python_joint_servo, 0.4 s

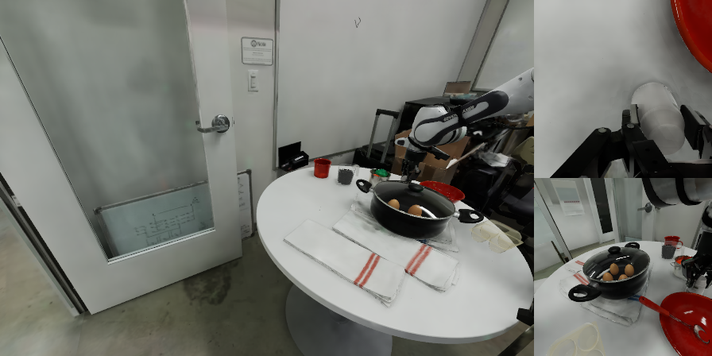R joints -37 72 16 -64 -20 133 -64, 669 -326 43, 0 0 -100, -71 71 0, 39. Camera 338 711 516, 72 -52 -46, -58 -81 1
arm.servo_j([-0.638, 1.259, 0.272, -1.109, -0.346, 2.330, -1.112])
arm.gripper.move(0.039)

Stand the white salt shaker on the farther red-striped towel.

arm.servo_j([-0.665, 1.082, 0.294, -1.243, -0.330, 2.282, -1.105])
arm.gripper.move(0.000)
